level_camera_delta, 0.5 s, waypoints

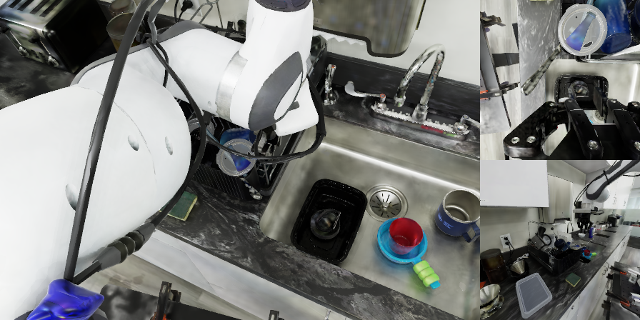R -31 638 432, -11 99 4, 43 1 90, 31. Camera 1046, -12 83 54, 99 14 0

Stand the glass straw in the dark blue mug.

R377476582480519460493
